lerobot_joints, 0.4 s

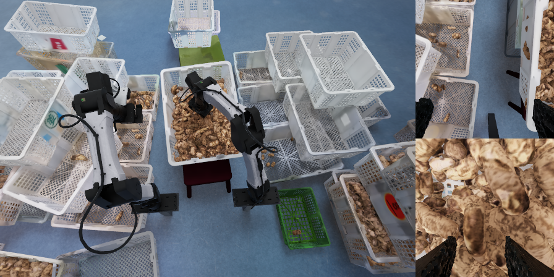R joints 30 118 107 -62 0 69, 398 8 439, 24 14 -96, -60 -76 -26, 48. L joints 12 77 98 -85 6 11, 271 274 607, 44 0 -90, -1 -100 -1, 94. Camera -170 -18 1214, 47 -1 -88, -6 -100 -2
{"right_j1.pos": 30.5, "right_j2.pos": 117.8, "right_j3.pos": 106.8, "right_j4.pos": -62.5, "right_j5.pos": -0.1, "right_j6.pos": 69.5, "right_grip.pos": 51, "left_j1.pos": 12.2, "left_j2.pos": 77.2, "left_j3.pos": 98.1, "left_j4.pos": -85.1, "left_j5.pos": 5.5, "left_j6.pos": 11.1, "left_grip.pos": 100}

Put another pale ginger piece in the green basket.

{"right_j1.pos": 30.7, "right_j2.pos": 120.8, "right_j3.pos": 106.3, "right_j4.pos": -59.0, "right_j5.pos": -0.3, "right_j6.pos": 67.8, "right_grip.pos": 52, "left_j1.pos": 12.2, "left_j2.pos": 77.2, "left_j3.pos": 98.1, "left_j4.pos": -85.1, "left_j5.pos": 5.5, "left_j6.pos": 11.1, "left_grip.pos": 100}
